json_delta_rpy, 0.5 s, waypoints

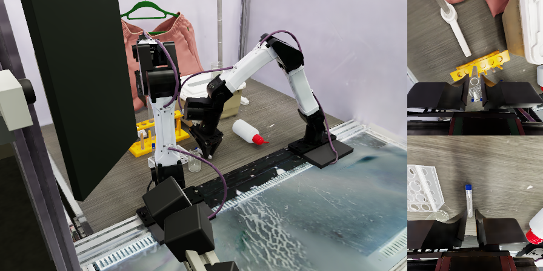R 169 58 16, 34 5 -94, 16 -99 0, 21. L 373 173 172, 51 -18 -84, -35 -94 -1, 29. Camera -684 659 723, 71 -48 -52, -57 -82 0

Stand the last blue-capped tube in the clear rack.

{"right": {"position": {"x": -0.4, "y": 1.7, "z": -0.9}, "rotation": {"roll": 0.3, "pitch": 0.1, "yaw": -0.1}, "grip": 0.03}, "left": {"position": {"x": 0.6, "y": 1.5, "z": -0.1}, "rotation": {"roll": -0.5, "pitch": -0.4, "yaw": 0.4}}}
